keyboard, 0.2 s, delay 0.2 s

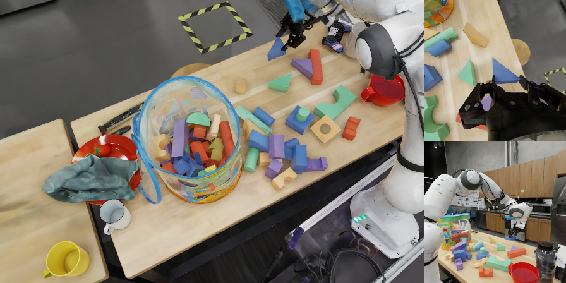R 264 936 897, -48 87 -10, -19 1 98, 68. Camera 1030, 0 89 45, 100 0 0

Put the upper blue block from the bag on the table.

> f10 s1 x1
